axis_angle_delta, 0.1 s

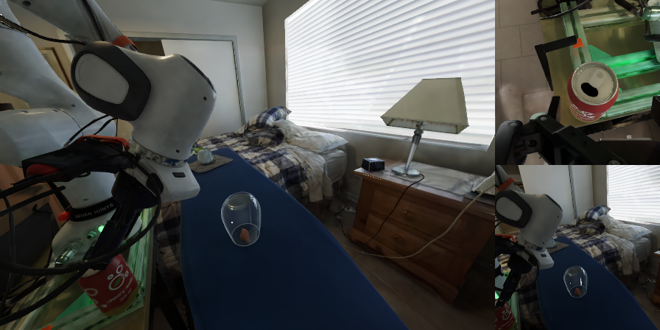R 89 -245 68, -61 14 -78, 21 98 1, 87. Camera 240 -562 289, 38 84 -38, 89 -45 -11

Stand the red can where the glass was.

position: -1.4 -0.3 -2.6; rotation: -0.46 0.88 0.12 1.3
